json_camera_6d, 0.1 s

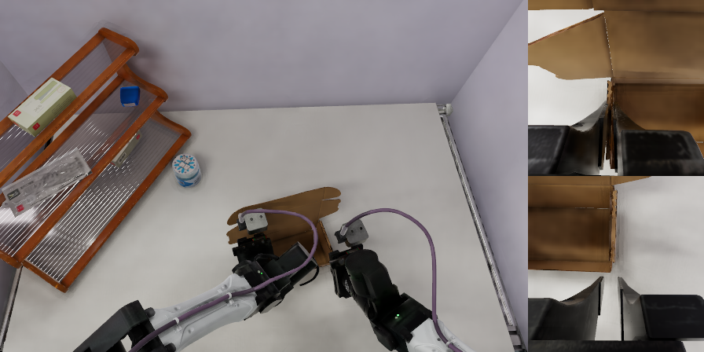R 165 203 867, -25 -32 91, 95 -27 16, 21. L -27 182 890, -23 -33 91, 96 -25 15, 8. Camera 918, 1 -46 -89
{"right": {"position": [0.165, 0.203, 0.867], "rotation": [-0.195, -0.907, -0.373, 0.948, -0.272, 0.163], "gripper": 0.021}, "left": {"position": [-0.027, 0.182, 0.890], "rotation": [-0.176, -0.910, -0.376, 0.956, -0.249, 0.153], "gripper": 0.008}}

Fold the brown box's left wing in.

{"right": {"position": [0.163, 0.200, 0.876], "rotation": [-0.175, -0.909, -0.378, 0.956, -0.249, 0.157], "gripper": 0.022}, "left": {"position": [-0.028, 0.184, 0.893], "rotation": [-0.174, -0.911, -0.373, 0.955, -0.248, 0.161], "gripper": 0.000}}
